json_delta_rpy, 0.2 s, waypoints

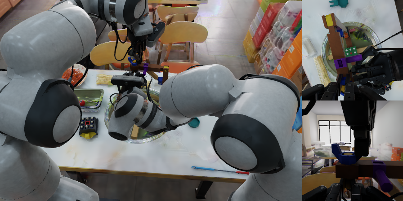R 553 125 335, 100 -4 -2, -4 -100 1, 15. L 547 103 400, 2 0 -100, -94 35 -2, 10. Camera -120 -2 952, 63 5 -78, 8 -100 0

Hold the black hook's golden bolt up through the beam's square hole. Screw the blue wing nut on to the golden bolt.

{"right": {"position": {"x": 4.0, "y": -5.0, "z": 2.8}, "rotation": {"roll": 0.1, "pitch": -0.6, "yaw": -0.8}, "grip": 0.01}, "left": {"position": {"x": -1.2, "y": 7.2, "z": 0.0}, "rotation": {"roll": 0.4, "pitch": 0.4, "yaw": -3.2}, "grip": 0.00}}
